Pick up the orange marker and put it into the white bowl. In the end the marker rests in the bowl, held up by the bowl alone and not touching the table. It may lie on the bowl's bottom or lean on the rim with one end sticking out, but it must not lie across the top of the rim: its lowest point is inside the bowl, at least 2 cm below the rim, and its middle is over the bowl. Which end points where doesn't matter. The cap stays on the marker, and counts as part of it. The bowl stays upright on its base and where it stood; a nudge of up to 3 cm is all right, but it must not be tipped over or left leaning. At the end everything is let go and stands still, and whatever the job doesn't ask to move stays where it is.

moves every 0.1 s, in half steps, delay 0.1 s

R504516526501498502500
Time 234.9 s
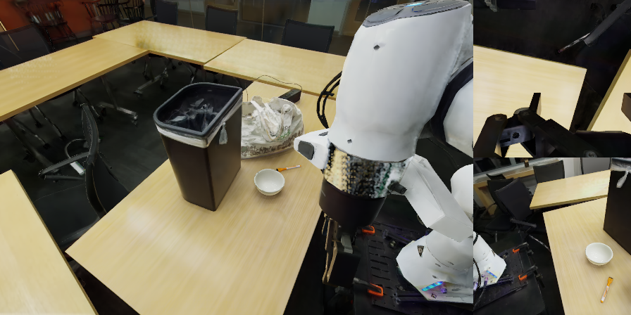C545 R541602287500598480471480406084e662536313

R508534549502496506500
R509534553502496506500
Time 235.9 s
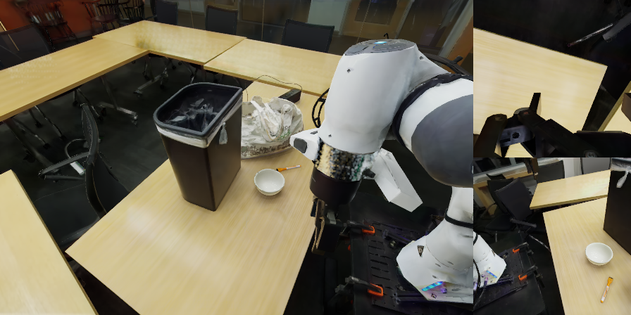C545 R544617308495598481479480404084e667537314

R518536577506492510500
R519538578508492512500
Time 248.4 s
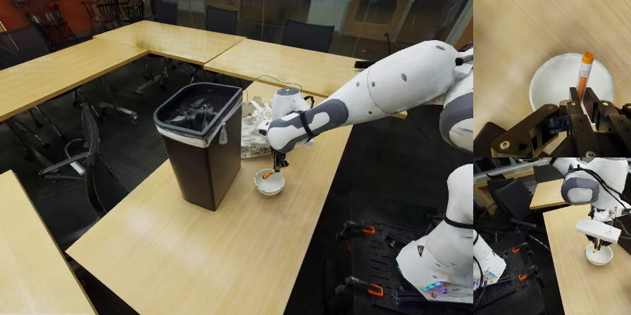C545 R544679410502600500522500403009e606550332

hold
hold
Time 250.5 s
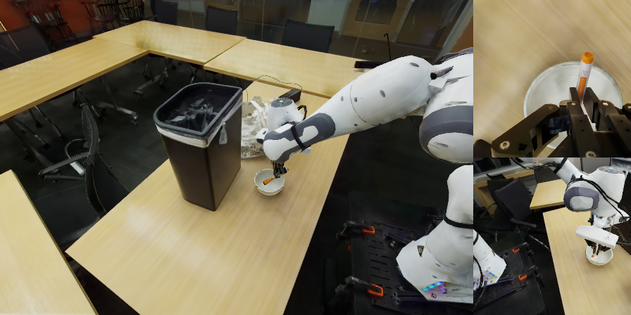C545 R545689409507600501522500402009e600555332

R491524505499498508491
R491522505499496508491
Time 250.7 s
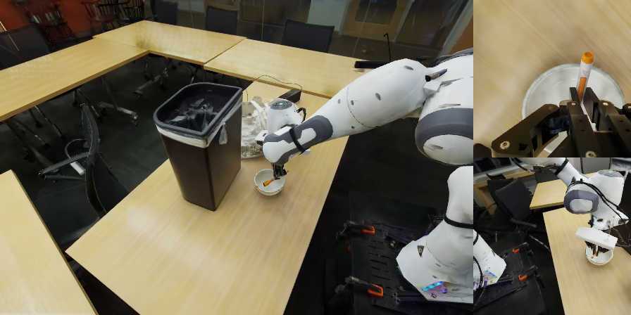C545 R545691409507600501521500402009e599556332

R490524503499496508491
R490526503499496508491
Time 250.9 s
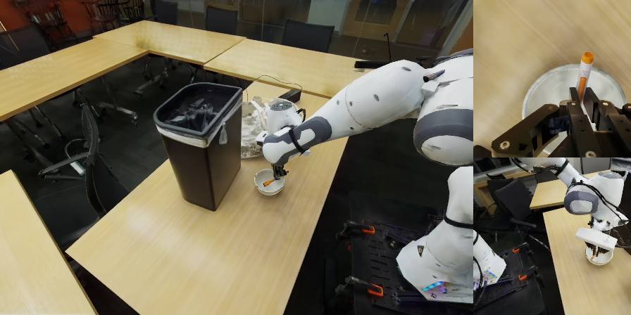C545 R545692409507600501521499402009e598556332

R490524503499496508491
R491520505499496508491
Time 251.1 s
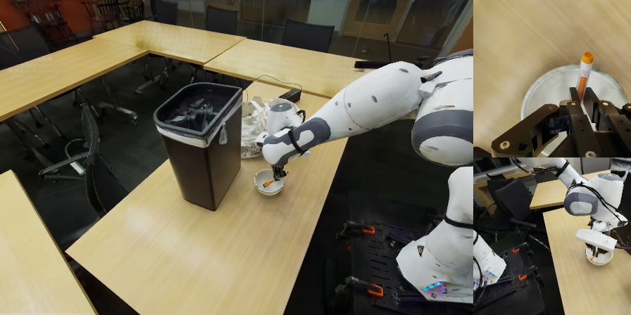C545 R545693409507600501522499402009e598557333

R490514506499496508491
R490510506499498508491
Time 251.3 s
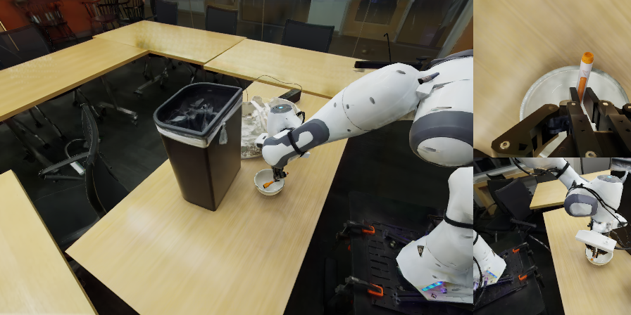C545 R545694409507600501522499402009e597557333

R488508505499498508491
R488506505499498508491
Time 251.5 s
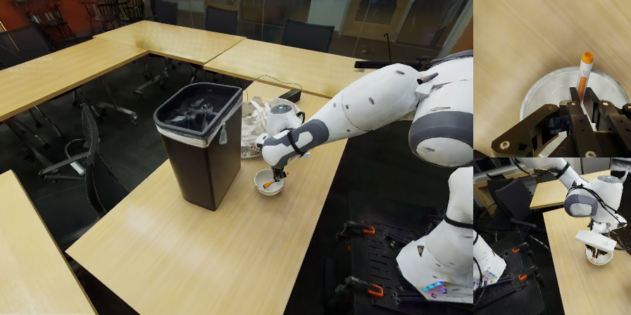C545 R545694409506600501522500402009e597557333

R493506504500498506491
R497504503
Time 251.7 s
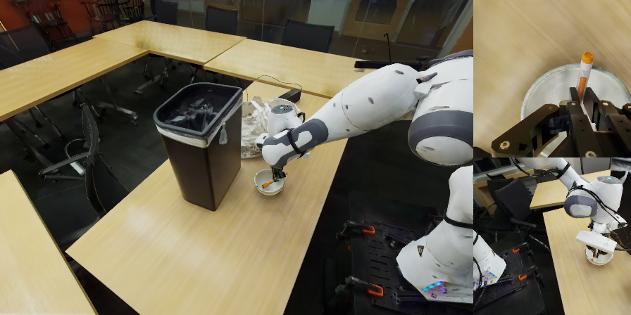C545 R544694410505600501522500402009e597557334

hold
hold
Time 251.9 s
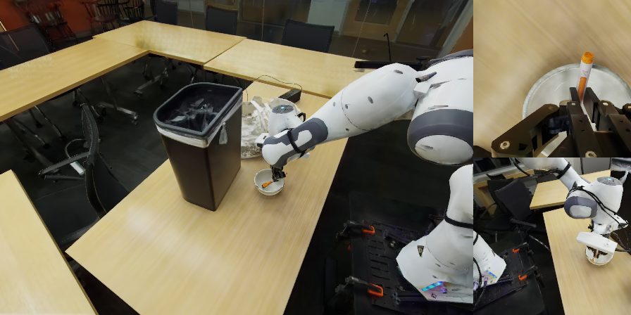C545 R544695410504600501522500403009e598557334

hold
hold
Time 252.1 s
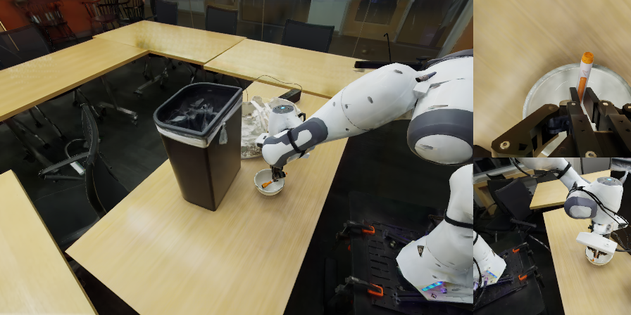C545 R544695410504600501523500403009e598557334

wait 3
R500500500500500500527
R500500500500500500527
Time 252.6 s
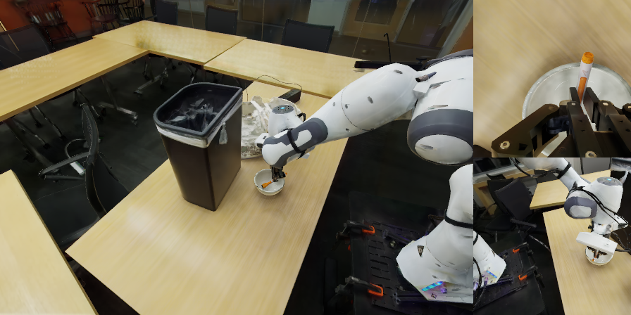C545 R544695410504600501523500403011e598557334

R500500500500500500525
R500500500500500500517
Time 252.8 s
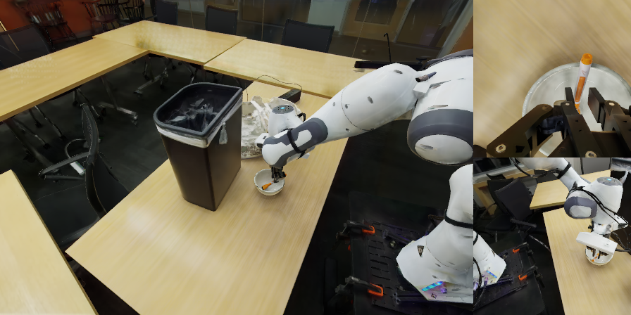C545 R544695410504600501523500403028e598557334

R500500500500500500509
hold
